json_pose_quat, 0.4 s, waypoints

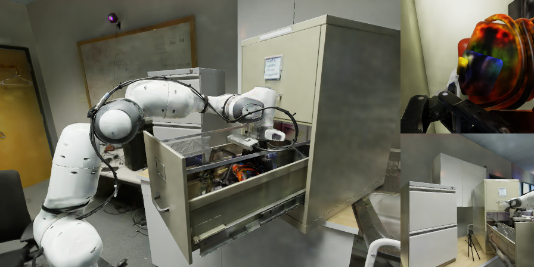R 512 -339 213, -8 6 -99, 55 84 1, 80. Camera -165 -553 590, 81 53 -24, 54 -84 -5
{"arm": {"position": [0.512, -0.339, 0.213], "rotation": [0.049, -0.285, -0.957, -0.018], "gripper": 0.080}}

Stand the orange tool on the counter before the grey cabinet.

{"arm": {"position": [0.510, -0.339, 0.213], "rotation": [0.050, -0.288, -0.956, -0.015]}}
